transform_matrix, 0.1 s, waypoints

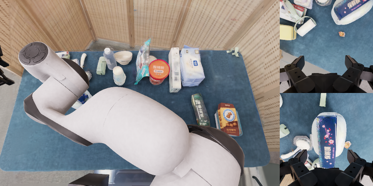R 486 320 204, 9 18 -98, -91 43 0, 85. L 502 527 294, 0 0 -100, -84 -54 0, 85. Camera 253 -11 839, 34 1 -94, 6 -100 1
right matrix: -0.416 -0.905 0.091 0.486 -0.886 0.425 0.184 0.320 -0.205 -0.004 -0.979 0.204; gripper: 0.085
left matrix: 0.542 -0.840 0.003 0.502 -0.840 -0.542 0.000 0.527 0.002 -0.003 -1.000 0.294; gripper: 0.085

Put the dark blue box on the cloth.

right matrix: -0.402 -0.911 0.088 0.491 -0.892 0.412 0.186 0.328 -0.206 -0.004 -0.978 0.167
left matrix: 0.542 -0.840 0.000 0.502 -0.840 -0.542 -0.001 0.527 0.001 0.001 -1.000 0.293
